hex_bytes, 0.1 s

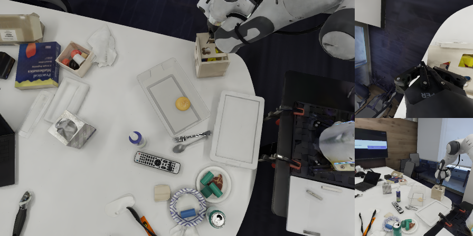R 151 860 666, -4 94 33, 10 34 -94, 0. Camera 992, 0 96 26, 100 0 0

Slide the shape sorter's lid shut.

7FF8347EC800800800FF7
